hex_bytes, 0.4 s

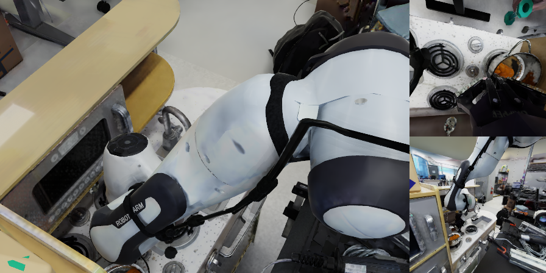R -156 898 391, -7 99 -15, -36 -16 -92, 6. Camera 983, 0 78 63, 100 0 0

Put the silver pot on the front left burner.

8017F58767FC7F5808FF8
